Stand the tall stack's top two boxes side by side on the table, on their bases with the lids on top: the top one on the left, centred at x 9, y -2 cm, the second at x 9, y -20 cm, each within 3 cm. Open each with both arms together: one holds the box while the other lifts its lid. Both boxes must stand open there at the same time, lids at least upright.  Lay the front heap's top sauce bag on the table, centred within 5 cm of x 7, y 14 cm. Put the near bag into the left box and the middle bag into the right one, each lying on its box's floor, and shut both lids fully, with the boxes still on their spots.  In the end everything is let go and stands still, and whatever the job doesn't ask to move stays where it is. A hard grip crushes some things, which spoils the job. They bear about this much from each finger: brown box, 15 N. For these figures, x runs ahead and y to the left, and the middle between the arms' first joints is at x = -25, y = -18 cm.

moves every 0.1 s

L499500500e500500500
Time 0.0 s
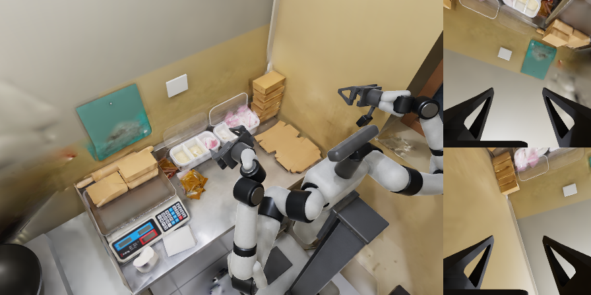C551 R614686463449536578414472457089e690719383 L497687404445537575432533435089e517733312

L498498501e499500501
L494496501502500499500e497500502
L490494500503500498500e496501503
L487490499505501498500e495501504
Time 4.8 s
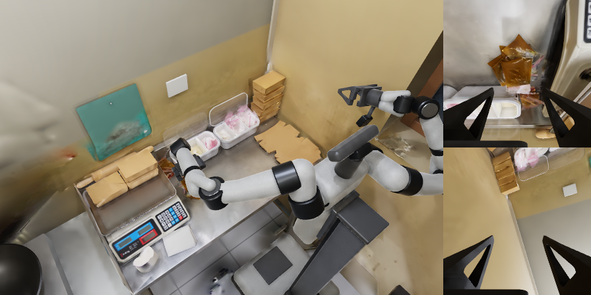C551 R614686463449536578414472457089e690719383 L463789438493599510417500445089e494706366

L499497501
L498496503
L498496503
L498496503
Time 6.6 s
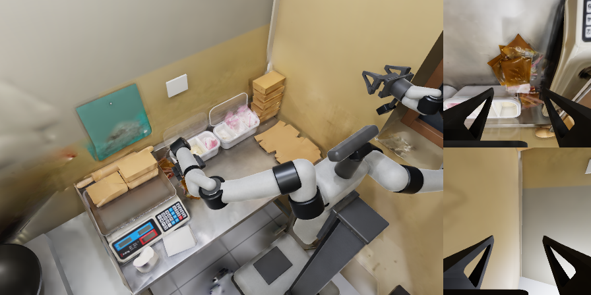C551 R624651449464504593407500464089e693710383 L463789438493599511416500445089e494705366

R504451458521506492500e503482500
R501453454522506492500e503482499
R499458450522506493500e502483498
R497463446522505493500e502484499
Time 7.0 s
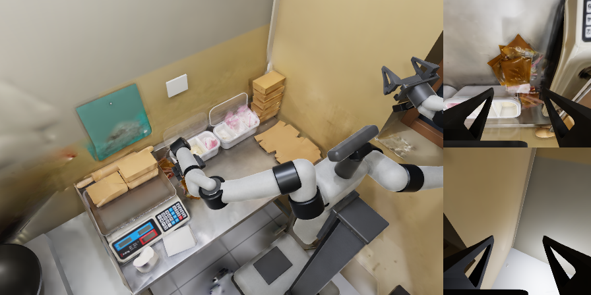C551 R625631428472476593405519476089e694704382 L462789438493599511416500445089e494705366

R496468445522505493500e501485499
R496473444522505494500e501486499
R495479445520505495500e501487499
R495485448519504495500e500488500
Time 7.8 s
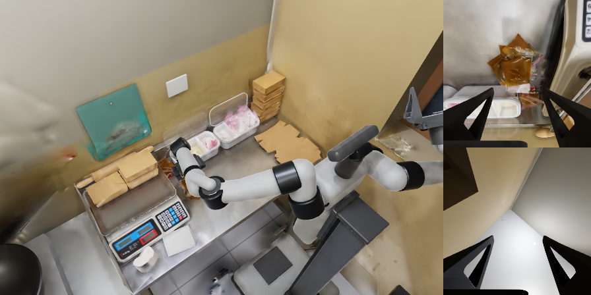C551 R623617387477434571406535501089e694696381 L462789438493599511416500445089e494705366

R498500479508502498500e500496501
R498501489504502499500e500496501
R498501495e500498500
R498501502
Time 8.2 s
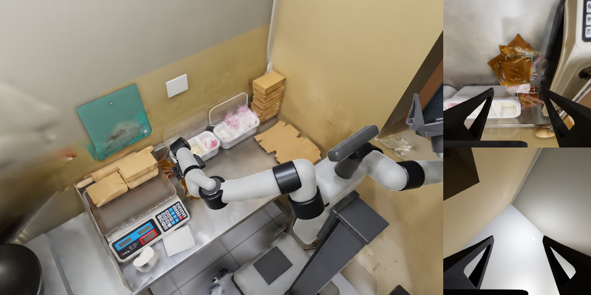C551 R623617383477430568406535505089e694695381 L462789438493599511416500445089e494705366

R498501501
hold
hold
hold
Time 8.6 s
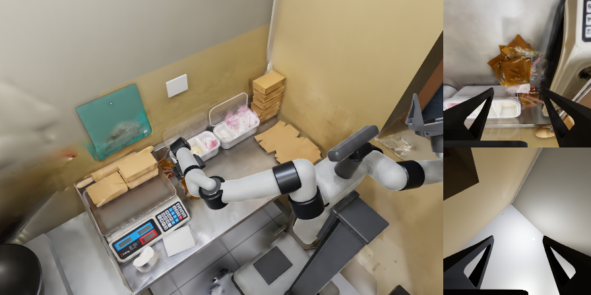C551 R623617383477430568407535505089e694694381 L462789438493599511416500445089e494705366

hold
R498500502e500499501
R492496506499499497500e499491504
R482491511497498494500e496477509
R473486518495496491500e493464516
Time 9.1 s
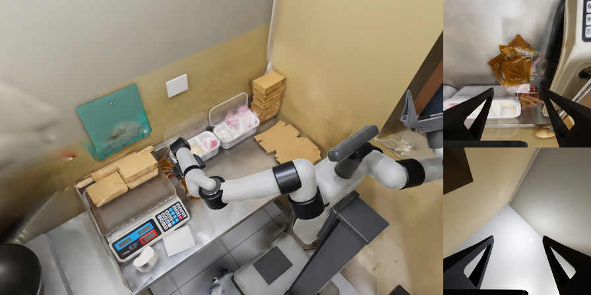C551 R618615386473433569409541503089e693688384 L462789438493599511416500445089e494705366

R465483523493495490500e489455523
R458483529491494489500e483449530
R449485530491492487500e477447536
R444488537489490487500e470448546
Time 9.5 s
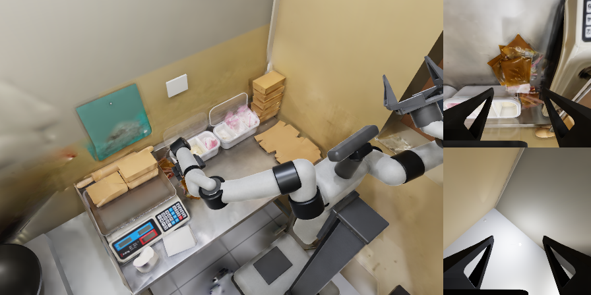C551 R601609396457446572416554490089e685669396 L462789438493599511416500445089e494705366

R437493552484489486500e462450557
R434499557482489486500e454458564
R434503553482487488500e448469567
R432511554481487489500e443481570
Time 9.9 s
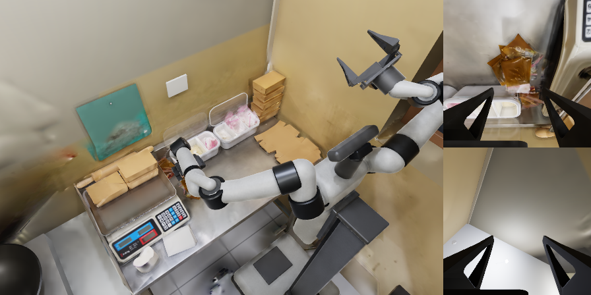C551 R576609417438474574431562464089e668654421 L462789438493599511416500445089e494705366

R433518554480487490500e439493570
R436524550479487492500e438505567
R439529547479487494500e439516561
R443532543479488495500e442524553
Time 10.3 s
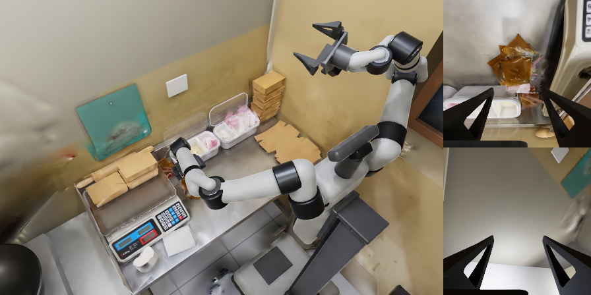C551 R551619437424501565446555436089e645656446 L462789438493599511416500445089e494705366

R449533537480490495500e446529544
R455531531482492496500e451530535
R462529524484493498500e459530527
R470525519486494499500e468527520
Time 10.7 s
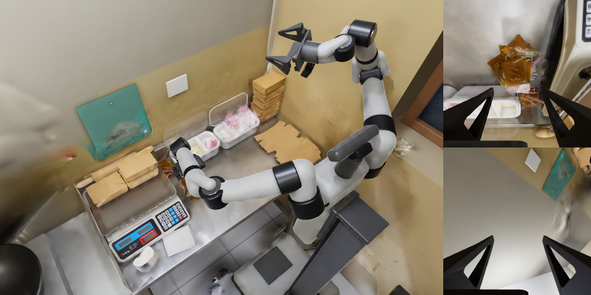C551 R535631448417519553457540419089e627667460 L462789438493599511416500445089e494705366

R478518514490496499500e476521513
R487510509494498500500e485512507
R495503504e494505503
R499499502
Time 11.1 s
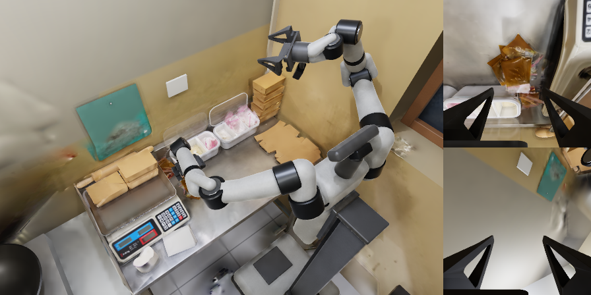C551 R530635451416523549460534415089e622672463 L462789438493599511416500445089e494705366

R500498501
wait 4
R499501503498500500500e499501500
R496504508495500501500e498507504
R493510514491501503500e497515508
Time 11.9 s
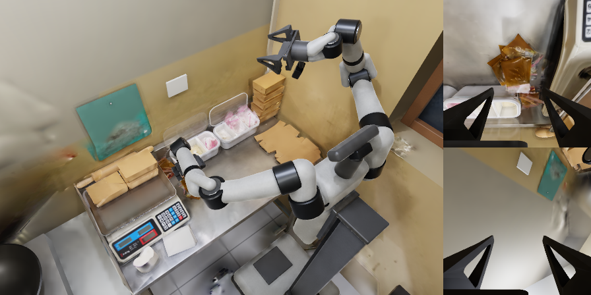C551 R530635453416524549458530414089e621675464 L462789438493599511416500445089e494705366

R489516521486501505500e495525512
R487522526482500506500e494535515
R486527531478501508500e494543515
R486532536475502510500e495551515
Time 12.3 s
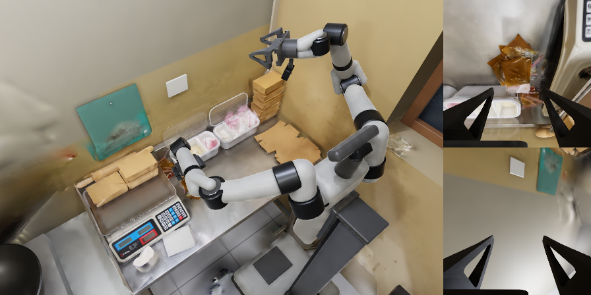C551 R525643465414527544454501411089e619688470 L462789438493599511416500445089e494705366

R487536541473503512500e496558512
R489540547471504514500e497564508
R492545552470506515500e498568503
R497550556469509516500e500571497
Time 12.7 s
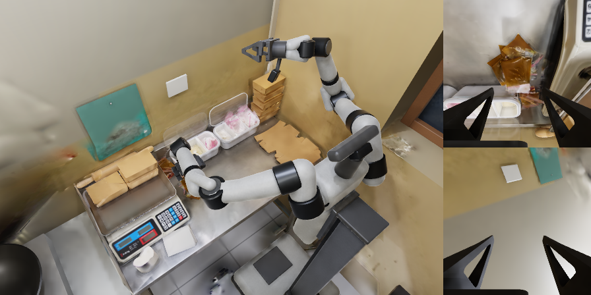C551 R522659486412525541452456424089e618713472 L462789438493599511416500445089e494705366

R504555558469511517500e503573490
R511560559470513518500e506573482
R519566560471516518500e508571475
R527571559473518518500e509568468
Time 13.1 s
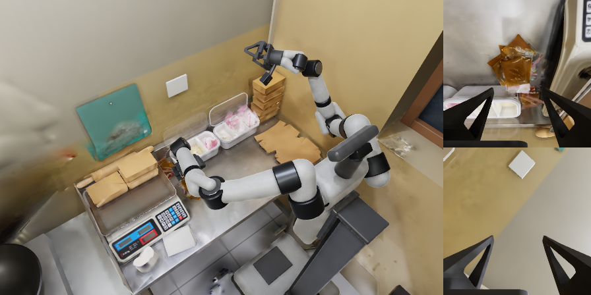C551 R526679508415521548455423455089e620739467 L462789438493599511416500445089e494705366

R535574555475520517500e511562463
R541577549478521515500e512556459
R547577541481522513500e512549456
R551574533483522511500e512542455
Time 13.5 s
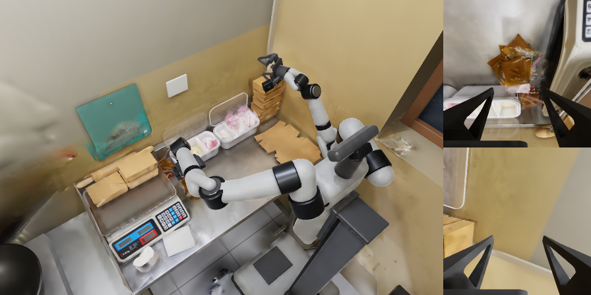C551 R546712532431522569469405499089e625763449 L462789438493599511416500445089e494705366

R552570525485521509500e511535456
R551562517488520507500e511528459
R547554510491517506500e510522463
R539542505494514504500e508516469
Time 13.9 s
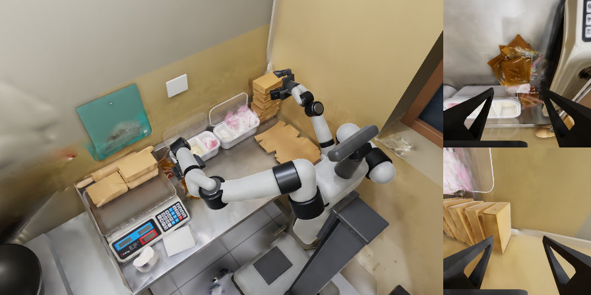C551 R566737539449529581481404522089e629774434 L462789438493599511416500445089e494705366

R529530502495511502500e505510478
R517516500498506502500e503506487
R507503499e501502495
R501497499
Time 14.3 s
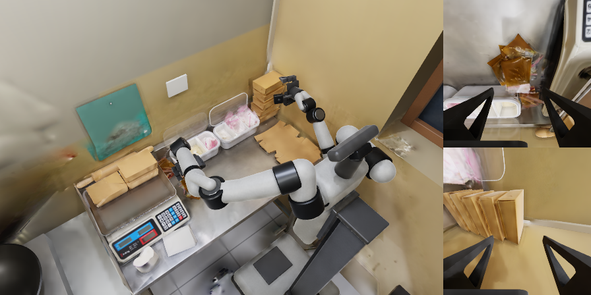C551 R572744539455531583484405527089e630776428 L462789438493599511416500445089e494705366

R499495499
R499496500
R499496500
R499497500
R499497499
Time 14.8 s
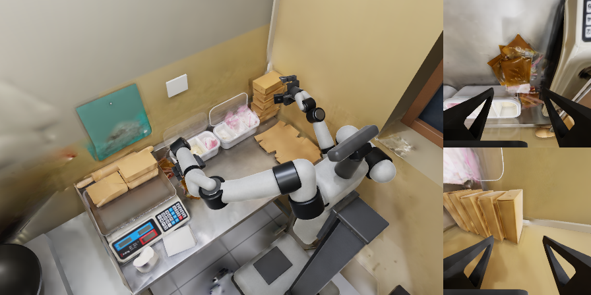C551 R572744539455531584485405526089e630776428 L462789438493599511416500445089e494705366

R500498499
hold
hold
hold
R498513505504498503495 L502512502
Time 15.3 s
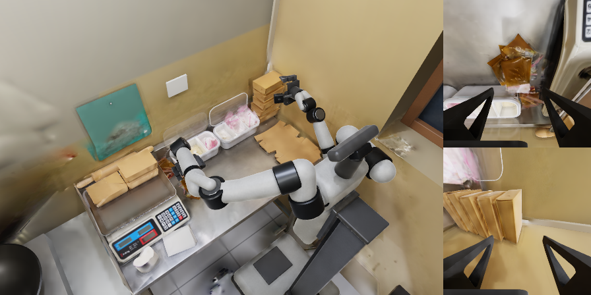C551 R572742539454527584486404523088e630776428 L462789438492599511416500445089e494706367

R497527510509496506495 L503524503
R498532507505496504495 L504523503
R499527508502498502495 L506524501
R494515511503498502495 L503522503
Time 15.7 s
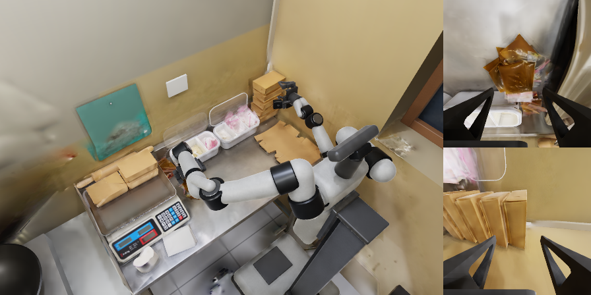C551 R572752543450517585491402515080e631777426 L463797438492599511416499445089e494710368

R494510510502498501495 L503517503
R492505509500498500495 L504516501
R490501510500499500495 L502513502
R490501510500499499495 L501512501
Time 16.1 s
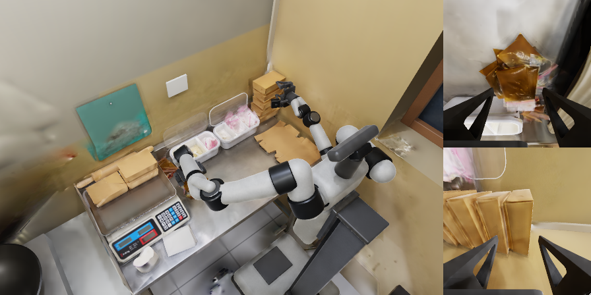C551 R569754547449516584492401514072e630776429 L463802439492599511416499445089e494713369

R494501506500499499495 L503508501
R496502506499499499495 L502506502
R495503506499499500495 L501507502
R494503506499499500495 L501508501
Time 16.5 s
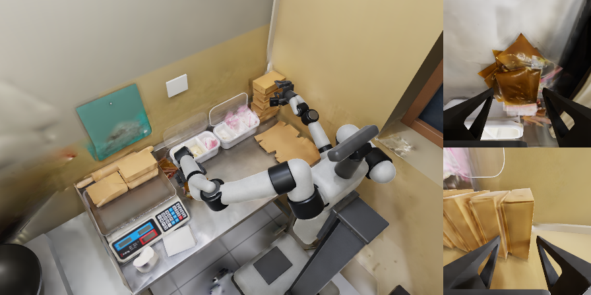C551 R568754549449517584492401515065e629775431 L463804439492599511416499445089e495715370

R493502505500499499495 L502509501
R493502506500499499495 L501508501
R495502505499500499495 L502507502
R497502503499500500495 L502504502
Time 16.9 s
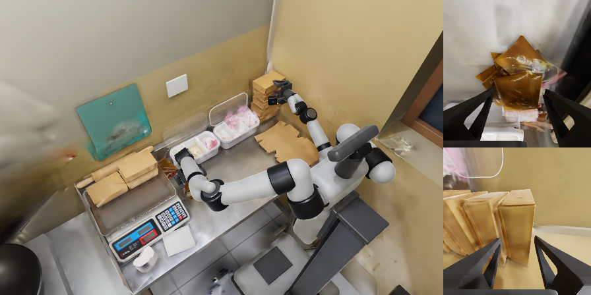C551 R567754551449517584491401514057e628774433 L463807439492599510416499445089e495716370

R498502501 L502502502
R499503501499499499495 L501501501501499500495
R499503500499499499495 L501501502501499500495
R499503500499500500495 L502502500500500500495
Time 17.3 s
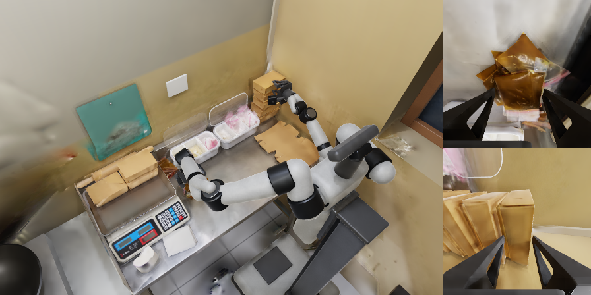C551 R566754552449517584491401514050e627774434 L463807439492599511417500445084e495716370

R499502500500500500495 L502502499500500500495
R499502500500499499495 L500501499500500500495
R499502500500499499495 L500501500500500500495
R499500500500500500495 L500501499500500500495
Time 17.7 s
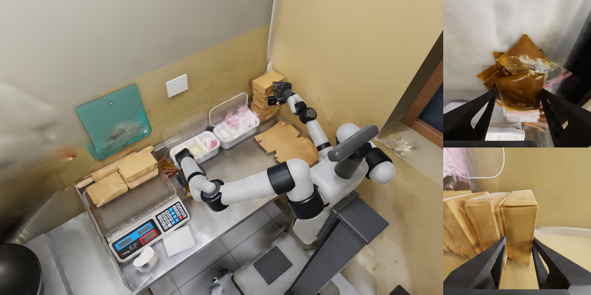C551 R566755552449517584491402515043e627774434 L464807439493599512417500445077e495716370

R500499500500500500495 L501500500500500500495
R499499500500500500495 L499500499500500500495
L499500499500500500495
L500500500500500500495
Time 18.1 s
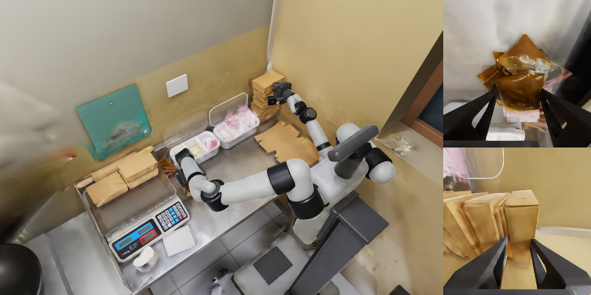C551 R566754552448517584491402515039e627774434 L464807439493599512417500445076e495716370

L500500499500500500508
hold
hold
hold
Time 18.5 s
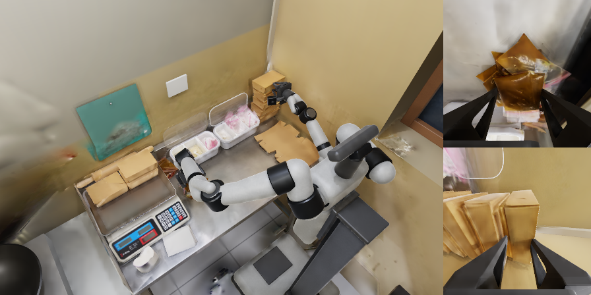C551 R566754552448517584491402515039e627774434 L463807439492599512417500445076e495716370

hold
R500490497 L501487499
R500480493 L503474497
R503471487 L505471486
R506472483499499500500 L505473477
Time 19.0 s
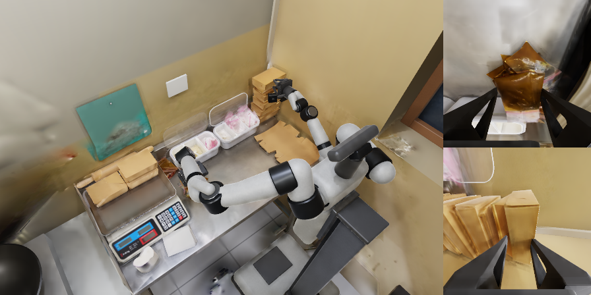C551 R565747549448517584490402514039e627774434 L467801437494599512416502445076e494712366

R506478479498498499500 L507487467
R505487478498498499500 L508496464
R504490477498498499500 L510498466
R494494478498495501500 L510497466
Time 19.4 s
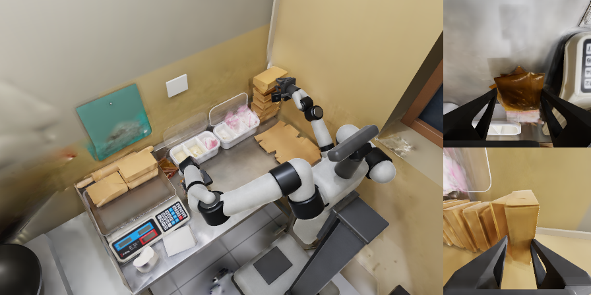C551 R566738539444519581490402516039e629775431 L472799423493599512416501445076e494703351

R482497477499491503500 L510498465
R475501476500489503500 L510498466
R472501475500489503500 L510500470
R472500476501490504500 L511502472
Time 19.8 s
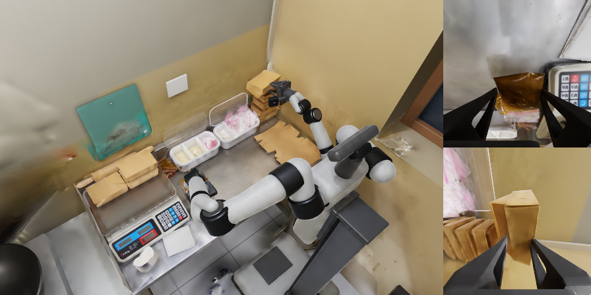C551 R557738532435518574491402516039e629776429 L477799411493599511417500445076e496698342

R470500476501489504500 L510503473
R482500484500493503500 L506502482
R483500485500493503500 L503505490
R477502480500491504500 L503508495
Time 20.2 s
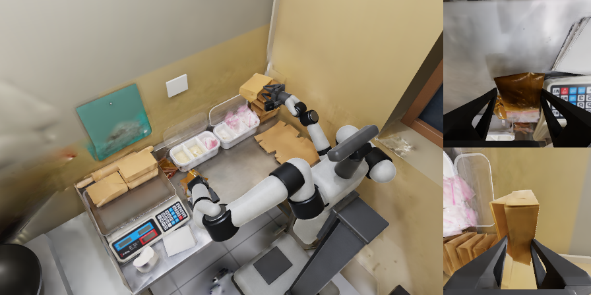C551 R548738525426515566493401514039e629776428 L479801403492599511417500444076e498695337

R470502474500488505500 L506511492
R483504486500494503500 L505508493
R486506484500494502500e495503493 L503509496
R482507477501491502500 L502512499
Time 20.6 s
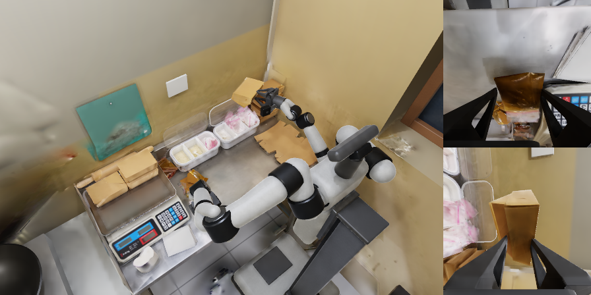C551 R539738517418510556496401513039e627777427 L481804401492599511417500444076e498696337

R479509472501489503500 L503515498
R483511471501491501500 L504516497
R485513468502491500500 L503517499
R487514467503490499500 L503518499
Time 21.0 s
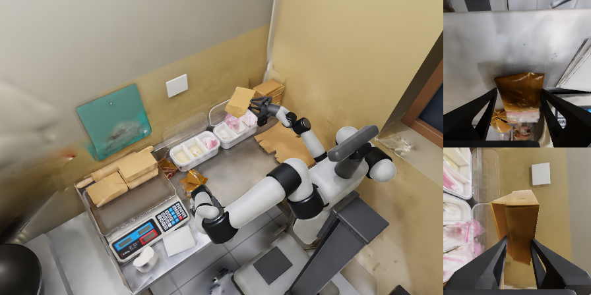C551 R530743503410508543496401510039e628778424 L481811399492599512417500444076e498699337

R490513467503490499500 L504511501
R491513466503491499500 L503504501
R492514465504491500500 L500500503
R496510478503494500500 L500500503
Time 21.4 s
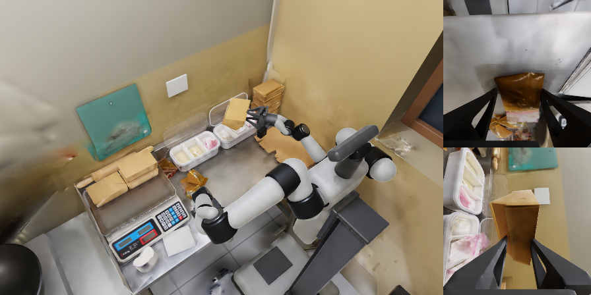C551 R526747491405507532495400506039e632779421 L482813398492599511417500444076e497700338

R496510478502494499500 L500500503500500500514
R493511471503492499500 L500500503500500500514
R490513463503490500500 L499499502500500500509
R495510478502494500500e502502491
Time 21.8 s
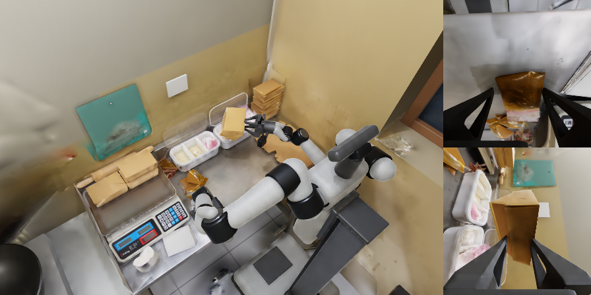C551 R523751481403506523494400502039e634779419 L482813399493599511417500444089e497701338

R496510478502494499500 L502489500502501501500
R494513472503492499500 L504477500504501503500
R491516465503490500500 L504469500505501504500
R496512478502494500500 L498479498503500503500
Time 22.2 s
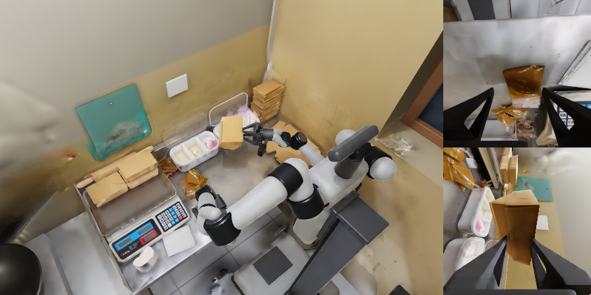C551 R519755469401506511494400497039e635779417 L484806400491598516416501445089e499695334

R498515479501495498500 L505484499505501504500
R499518472502492497500 L516485501507502505500
R498521465502490496500 L522482501508502505500
R502523469501492493500 L522485503509501507500
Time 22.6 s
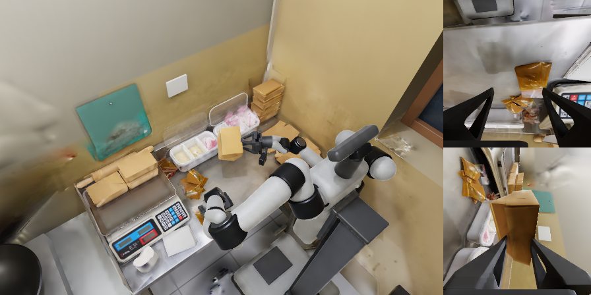C551 R518760460400509503491401494039e638779416 L491801401487596525415503448089e503690330

R505525469501492491500 L526489502509500508500
R507527469501492489500 L531492502509501507500
R508525469501492489500 L529493503509501507500
R509525469501492489500 L529495502509500507500
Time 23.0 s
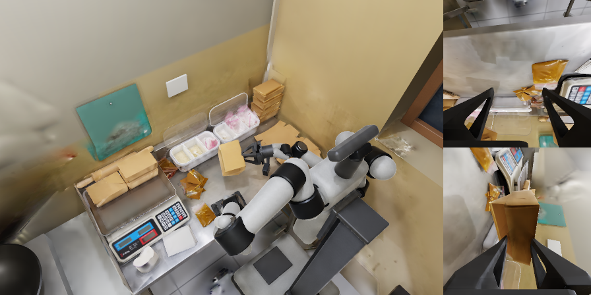C551 R520771447403524491477403492039e643778415 L504797403477588541413501450089e507687325

R509526469501491489500 L531496502509500506500
R506517480500494494500 L519498501505500504500
R506517483500495494500 L513505502504501504500
R507524477501493491500 L513509507508502506500
